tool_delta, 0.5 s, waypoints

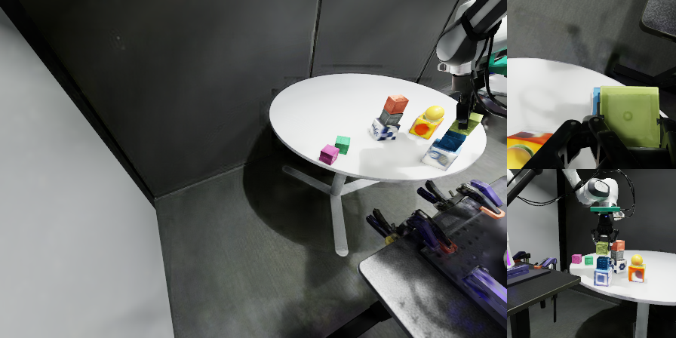R 669 420 578, 29 91 -29, -70 0 -71, 49. Camera 598, -5 71 70, 100 7 0

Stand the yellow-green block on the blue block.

R499498499500501500460
